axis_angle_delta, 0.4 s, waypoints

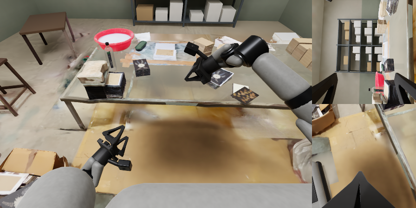R 569 -63 403, 24 63 -74, 94 -34 1, 0. L 405 190 260, 83 -56 5, 4 -3 -100, 78. Base. Camera 65 60 773, 70 0 -71, 0 -100 0

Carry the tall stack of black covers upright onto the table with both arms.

right position: 0.0 0.0 -1.2; rotation: 0.46 0.86 0.21 0.1
left position: 0.0 0.0 -0.8; rotation: 0.53 -0.49 -0.69 0.8; gripper: 7.7
base: 0.0 0.0 0.0
